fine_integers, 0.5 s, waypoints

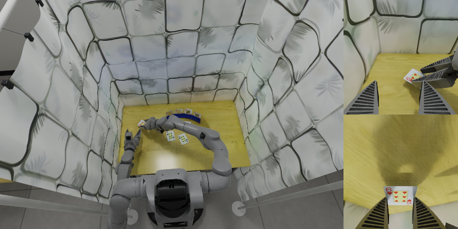R 570 208 50, 41 55 -73, -81 59 -1, 53. L 493 273 101, 86 0 -50, 1 -100 1, 89. Camera -147 -12 1447, 49 -1 -87, -6 -100 -3
57005,20765,4967,-11019,21635,4290,5263,49349,27302,10062,27226,145,15653,8895

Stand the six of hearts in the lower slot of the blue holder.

53386,5608,5263,-8499,22016,3518,4588,49360,27299,10083,27230,147,15653,9002
